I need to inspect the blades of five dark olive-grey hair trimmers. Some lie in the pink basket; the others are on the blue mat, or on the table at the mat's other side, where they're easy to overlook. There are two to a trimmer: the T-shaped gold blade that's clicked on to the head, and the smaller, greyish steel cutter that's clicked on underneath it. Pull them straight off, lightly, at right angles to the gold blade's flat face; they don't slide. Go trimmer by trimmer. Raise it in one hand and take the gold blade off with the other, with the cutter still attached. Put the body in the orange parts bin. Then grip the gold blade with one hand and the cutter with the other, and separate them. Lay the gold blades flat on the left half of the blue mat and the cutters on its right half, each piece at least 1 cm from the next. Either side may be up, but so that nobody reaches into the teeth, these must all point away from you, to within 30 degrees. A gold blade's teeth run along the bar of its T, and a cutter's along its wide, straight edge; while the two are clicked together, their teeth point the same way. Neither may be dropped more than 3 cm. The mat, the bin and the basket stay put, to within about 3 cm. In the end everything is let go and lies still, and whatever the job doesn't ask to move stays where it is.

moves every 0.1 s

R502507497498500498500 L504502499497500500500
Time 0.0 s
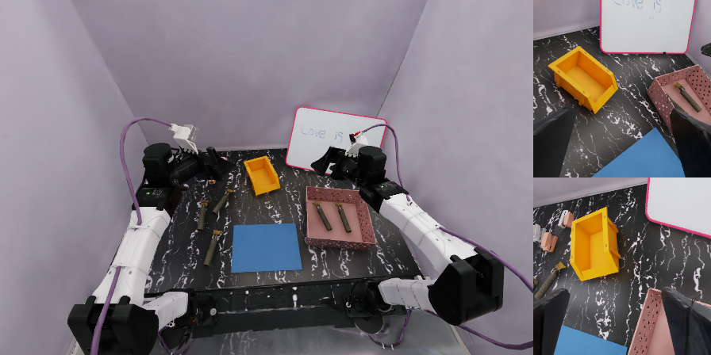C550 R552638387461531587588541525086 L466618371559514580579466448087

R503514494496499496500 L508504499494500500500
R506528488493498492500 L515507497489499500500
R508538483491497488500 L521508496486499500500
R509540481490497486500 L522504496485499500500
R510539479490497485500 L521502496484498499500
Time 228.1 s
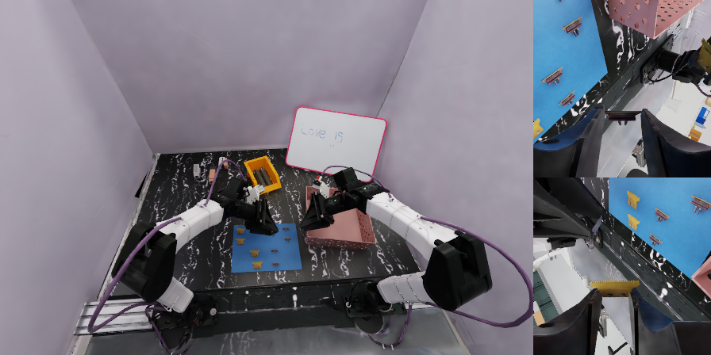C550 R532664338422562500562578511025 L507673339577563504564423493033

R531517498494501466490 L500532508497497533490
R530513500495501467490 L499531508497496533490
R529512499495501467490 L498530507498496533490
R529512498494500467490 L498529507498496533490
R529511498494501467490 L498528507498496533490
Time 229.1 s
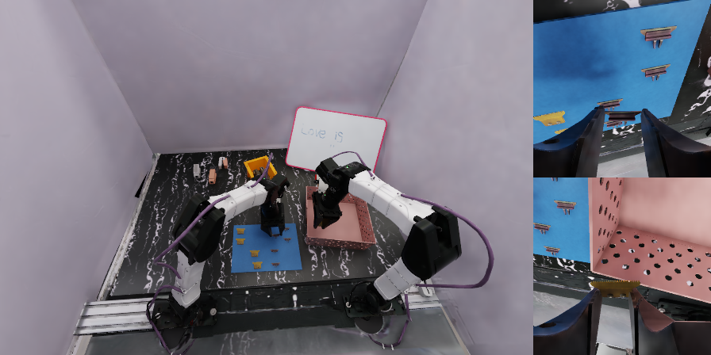C550 R548674344481598500598519505025 L510692346517599500599483500033

R523502497496503478490 L492524500499495524490
R518498495496502483490 L491521498499496518490
R513496495497501488490 L493514499500497513490
R509494495497501491490 L497511500500498509490
R506495495497500493490 L499510500501498506490
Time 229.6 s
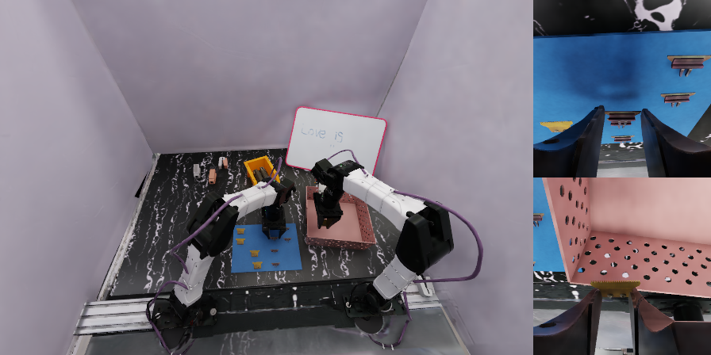C550 R552676345495600500600505503025 L508699346502600498600498502033

R505494495497500495490 L501511500500498505490
R504494495497500495490 L501512500500499505490
R504494495497500496490 L501515499500499504490
R504495496498500496490 L502513500501499504490
R503498495498500497490 L502511500501499503490
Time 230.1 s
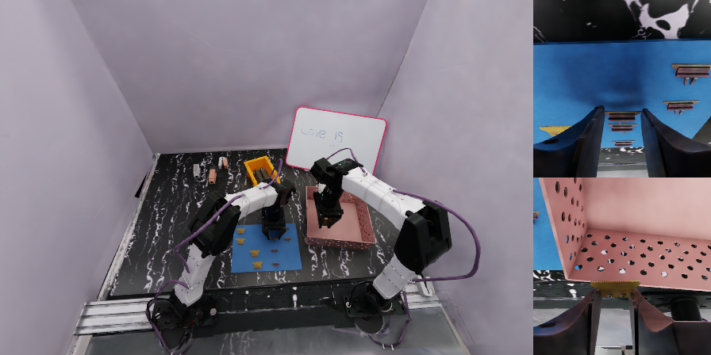C550 R553674345499600499600501503025 L508700346501600498600499503033

R503499496 L501511498501499504490
R501500498 L500511497500499504490
L499511496499499505490
L498511496499499505490
L498511496499499505490
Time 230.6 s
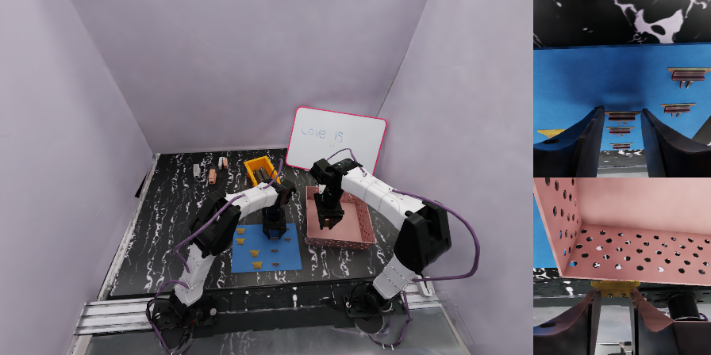C550 R554674344501600497600499503025 L509701347501600499600499503033

L498510496499499504490
L499508496500499504490
L499505498500499502514
L499503499500500502514
L499502499500500501514
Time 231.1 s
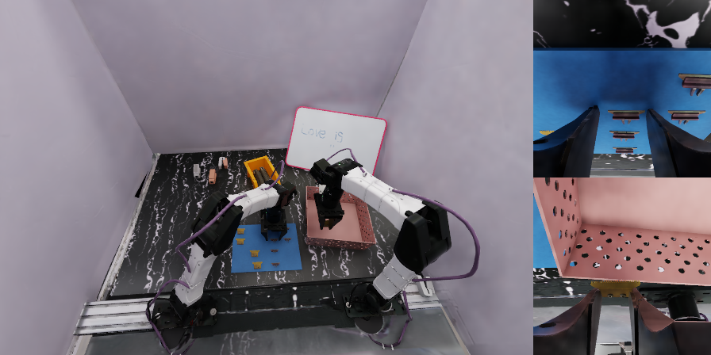C550 R554674344501600497600499503025 L507702346496600498600504504044

L502503499
L503503498
L504503498
L504503498
L504503498
L504503498
L504503498
L504503498
L504503498
L504503498
L504503498
L504503498
L504503498
L504503498
L504503498
L504503498
L504503498
L504500499
L505497499501500498500
L506489500502500496500
L507481502504500494500
L506470502505500493500
L505460503507500492500
R494500500 L494449503508499493500
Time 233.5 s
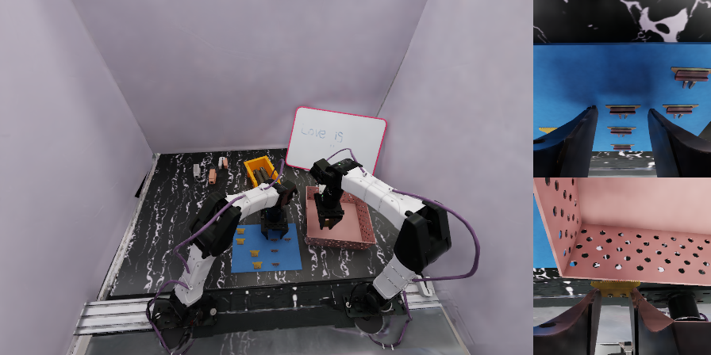C550 R554674344501600497600499503025 L508699347499600502600501504045

R488501500 L483444501508497495500
R485502500 L476448500507497497500
R474504499 L466455498506496500500
R466504499 L457463499505494502500
R457505500 L451466499505494503500
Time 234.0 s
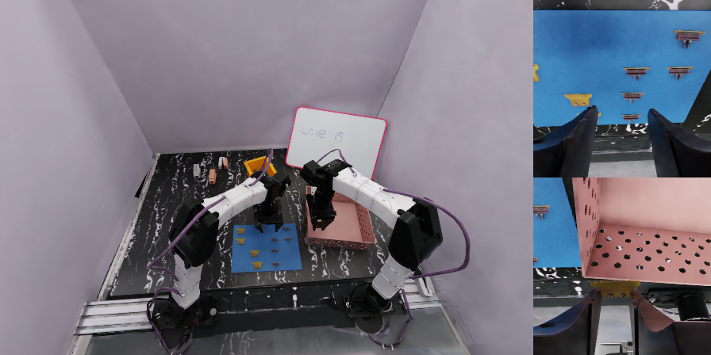C550 R545675343501600497600499506025 L501684346502599510600498508045

R467504501 L461472500504496502500
R468506500500503501490 L461474500505497501505
R466507500500504501490 L458478500506497502505
R458509500500503501490 L450480500506497502500
R464508499 L459480503506498501500
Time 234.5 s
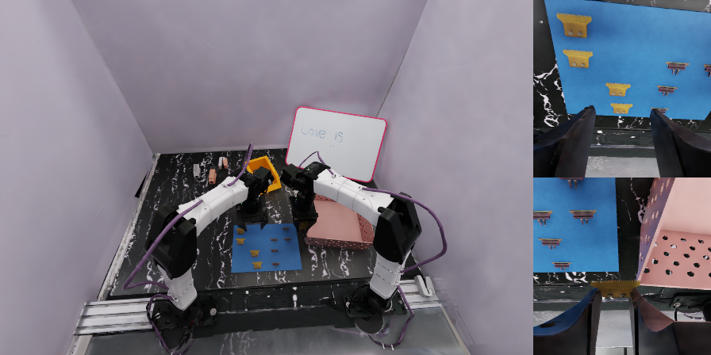C550 R531678342501600498600499506025 L487678346498599514599500515050

R466512498 L459479503507498501500
R466513500499504500490 L458482502507498502500
R460516501500504500490 L451483500506498502500
R467514499 L459484502506498502500
R467515497 L459482503507499502500
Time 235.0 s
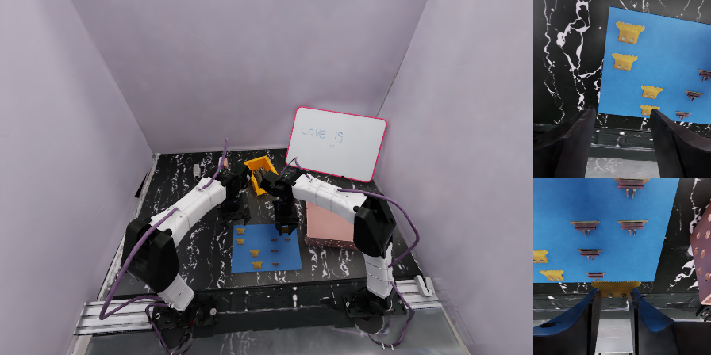C550 R517684342501600498600499506025 L472673346495598520598501522050

R466514500 L459484501507499502500
R460515502 L452485499506499502500
R468515499 L459485501506499502500
R469517497 L461484501507499502500
R468516498 L463486500506500503500
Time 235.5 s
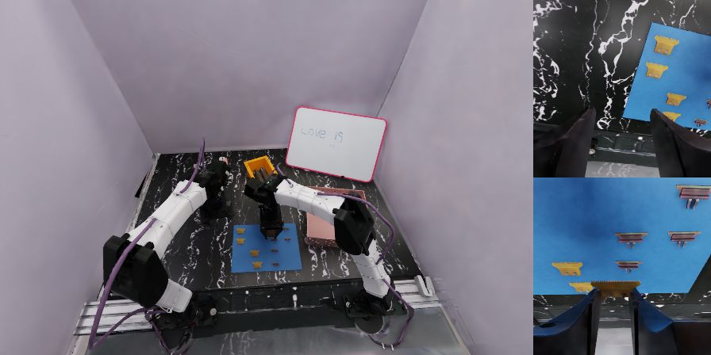C550 R503689341500600498600500505025 L458669346492597525596501527050

R462515500 L460487499505500503500
R471514498 L465488500505500502500
R480517495498501498490 L475490500505501502500
R489516494497502497490 L483493498503502501500
R490515496498502498490 L487493499503502501500
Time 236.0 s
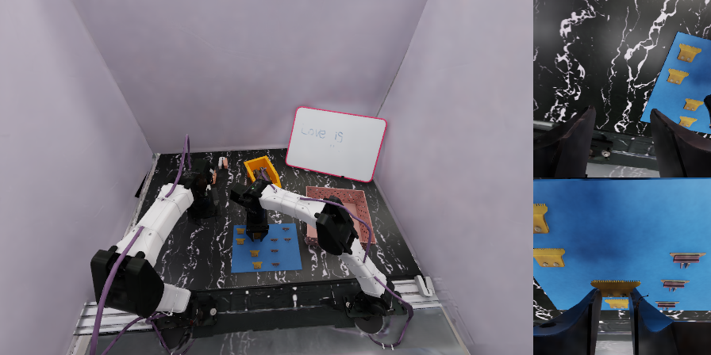C550 R491696342499600499600501504025 L448667346489596527596502529050

R491514496498502498490 L488493500503501501500
R493511495498501498490 L491493499503501500500
R495510496 L493493499503502500500
R499509497 L494494499503502500500
R501510497 L495494499503502500500
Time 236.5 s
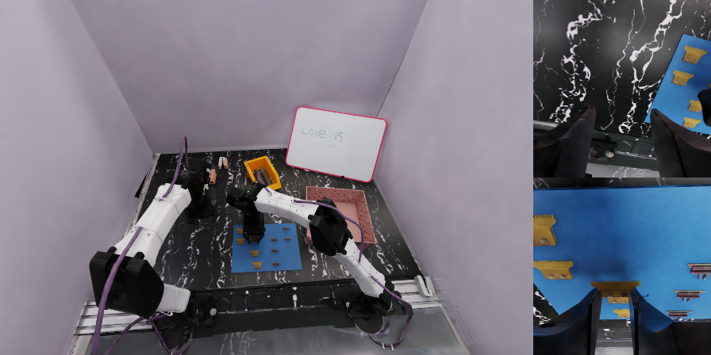C550 R489699341500600499600500504025 L447667346489596527596503529050

R501512497 L496494499503501500500
R502515497 L496494499503501500500
R503515496 L497495499503501500500
R505516495497500497490 L498497500
R506515494497500497490
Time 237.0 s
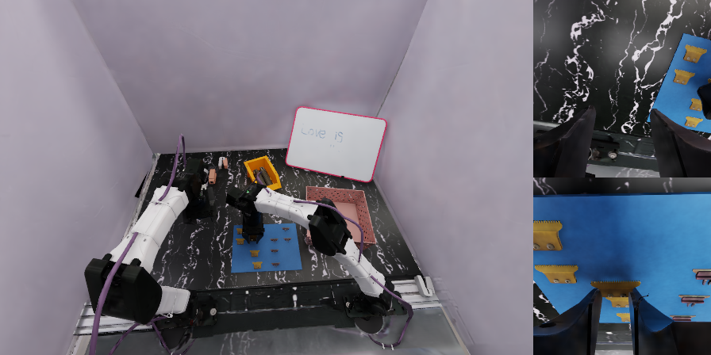C550 R488700342499600499600501504025 L446665346489595530596502528050

R507513494497500497490 L500501502
R506511494497500497490 L500501502
R506510494497500497490 L500501502
R506510494497500497490 L500501502
R506509494498500497490
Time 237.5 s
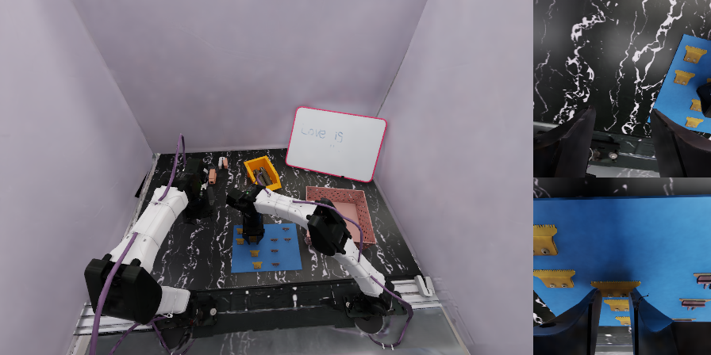C550 R489702341500600498600501504025 L446665346489595530596502528050

R505507495498500498515
R502504498499500499515
R500500500500501500514
hold
hold
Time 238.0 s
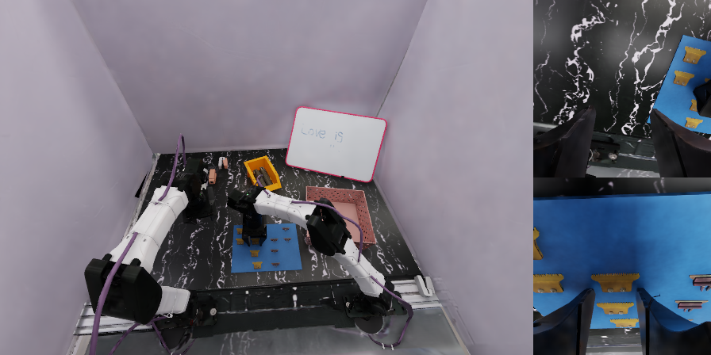C550 R490703340501600497600499504039 L446665346489595531596502528050

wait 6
R499497500
R499494501501500501500
R497487502502500503500
R496478503504500505500
R497468503505500506500
R499457503506500507500
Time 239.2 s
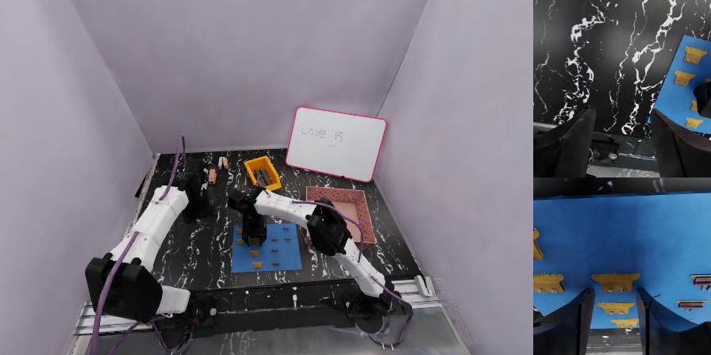C550 R490703340501600497600499503039 L446665346489595530596502528050

R512443504507499506500
R524432505509499506500
R544429506511499503500
R559432508512498501500
R551450510510498499511
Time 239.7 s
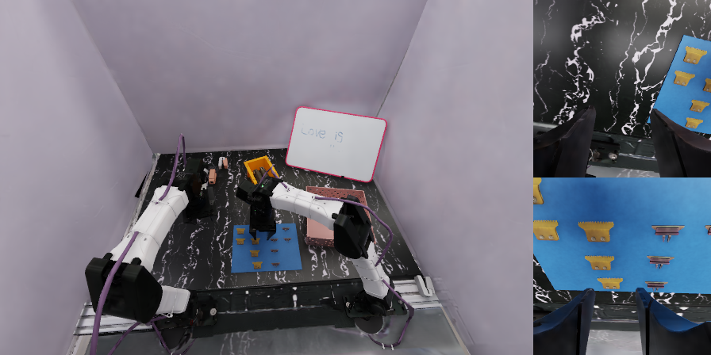C550 R499685340494600505600506502040 L446665346489595530596502528050

R549464511509498498511
R545476510509497497508
R552482507508497496500
R540479509509497499500
R539473514511498501500
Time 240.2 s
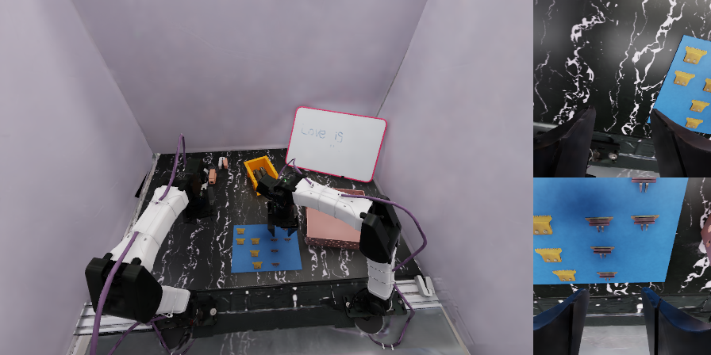C550 R515680341499600508600501502049 L446665346489595530596502528050

R539473515512497502500
R547476512511497500500
R540479512510497500500
R540478513511497500500
R540479512511496500500
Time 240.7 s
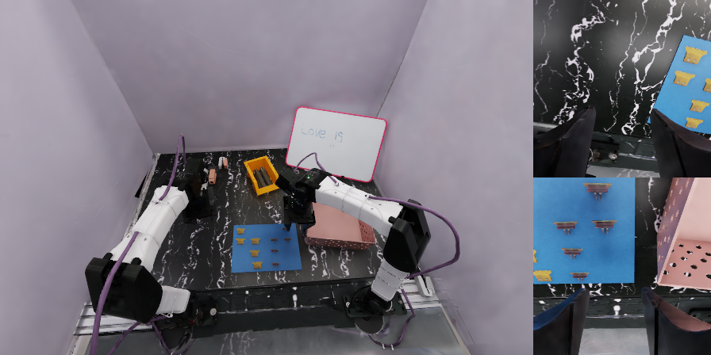C550 R529675343498599515600502503049 L446665346489595530596502528050

R547480511511496499500
R540480511510497499500
R540479512511497499500
R540481511511496499500
R543483509510496498500
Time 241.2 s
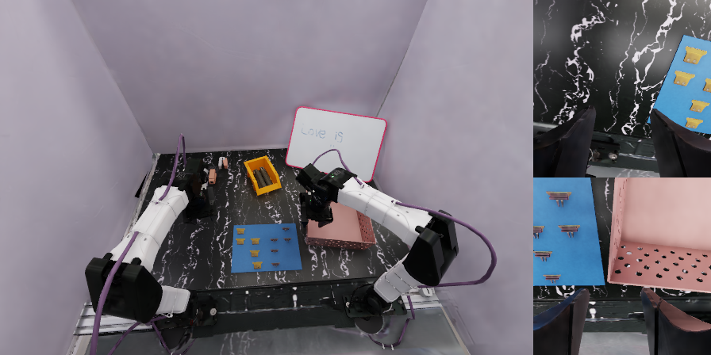C550 R543672345498598521600502503049 L446665346489595530596502528050

R541482510510497498500
R534482510510496498500
R528485509508496498500
R525488507507496498500
R521489507507497498500
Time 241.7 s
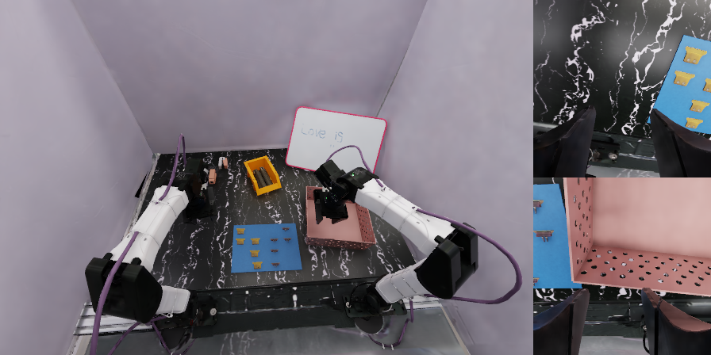C550 R554669347498597526600501504049 L446665346489595530596502528050

R518489506507497498500
R516488506507497498500
R516488507507498499500
R515489507506498499500
R514489506506498499500
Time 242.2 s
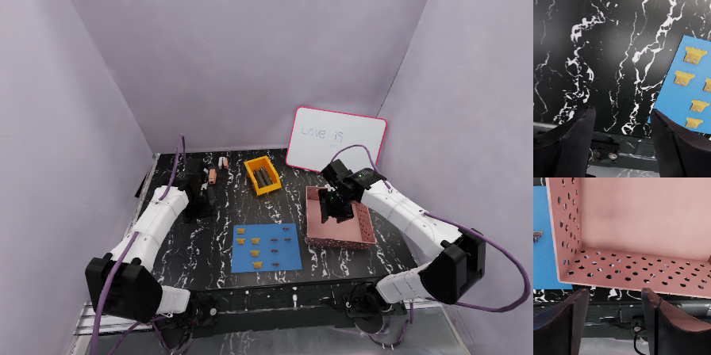C550 R558668347498596527600501505049 L446665346489595530596502528050

R512489506506498499500
R510490505506498499500
R508490505505499499500
R507490505505499499500
R506491505505499499500
R506491505505499499500
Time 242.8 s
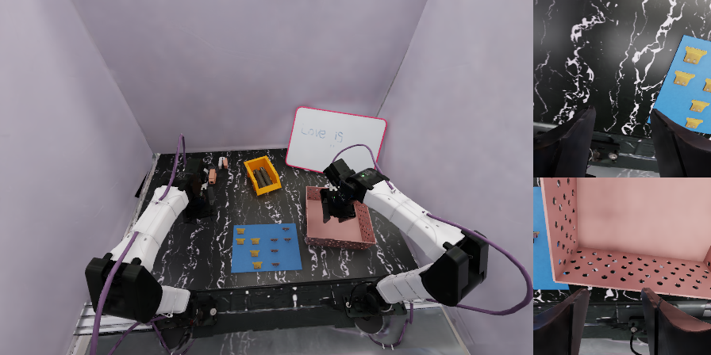C550 R559667347498596528600500505049 L446665346489595530596502528050

R506491505505499499500
R505491505505499499500
R504493505504499499500
R502495504
R500498503
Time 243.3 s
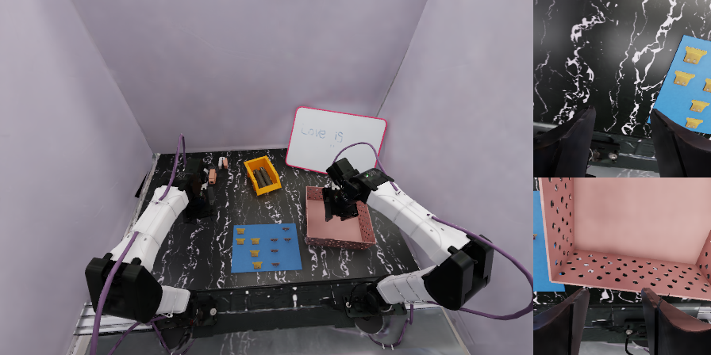C550 R561666348499595531600499507049 L446665346489595530596502528050

R499498503
R499498502
R499498502
R499498501
R499498501
R499498501
R498498501
R499498501
R499499501
hold
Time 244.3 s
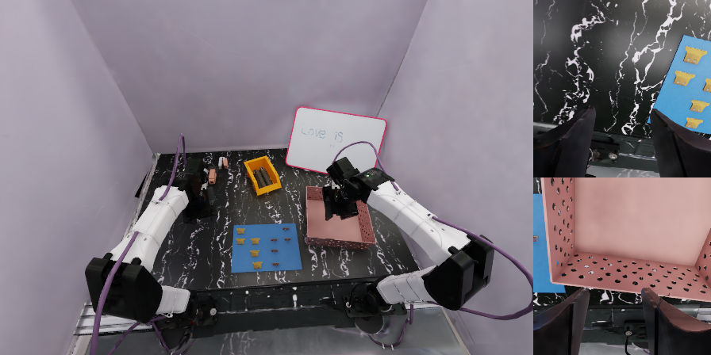C550 R560665349499595533600499507049 L446665346489595530596502528050

hold
hold
hold
hold
hold
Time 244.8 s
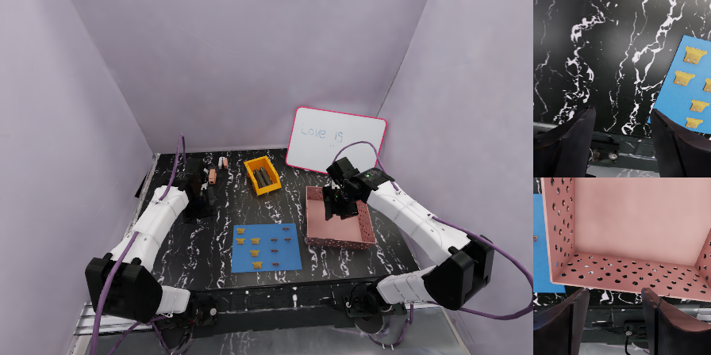C550 R560665349499595533600499507049 L446665346489595530596502528050

hold
hold
hold
hold
hold
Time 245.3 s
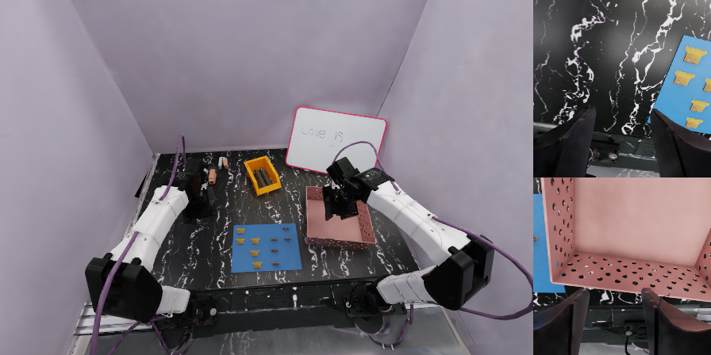C550 R560665349499595533600499507049 L446665346489595530596502528050

done
